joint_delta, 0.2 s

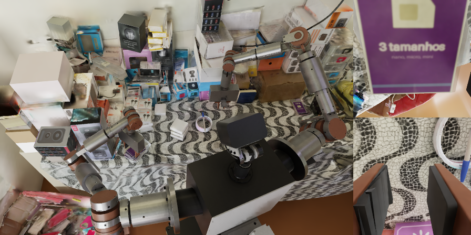R joints 29 76 -47 -79 132 62 -106, 453 -246 153, 0 -1 -100, 33 94 0, 23. L joints -140 -66 153 -109 -61 114 -21, 417 285 71, -7 13 -99, -89 -46 0, 72. Camera -287 303 1210, 57 -22 -79, -37 -93 -1

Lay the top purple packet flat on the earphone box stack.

R497503503502502499500501 L500500499499500502499500
